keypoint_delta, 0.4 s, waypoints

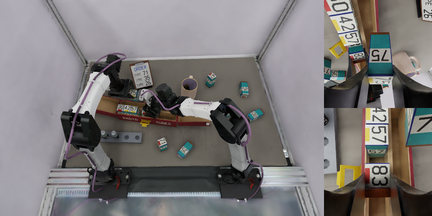R -122 874 471, -84 52 16, 17 -2 98, 36. L -186 783 523, 12 97 22, 18 -24 95, 35. Camera 965, -4 87 49, 100 5 0

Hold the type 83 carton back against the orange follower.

R537495495510512506505515484 L546495467497499496502496517
